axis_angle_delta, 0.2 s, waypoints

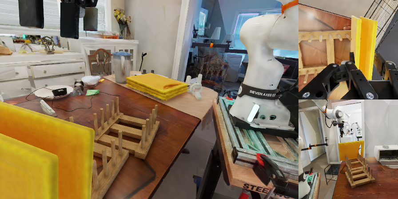R 408 523 424, 0 21 -98, 1 98 21, 38. Camera 258 657 420, 25 -88 -41, -95 -30 7

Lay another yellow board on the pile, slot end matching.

position: 3.6 0.7 -1.1; rotation: -0.19 0.80 0.56 0.1; gripper: 3.8
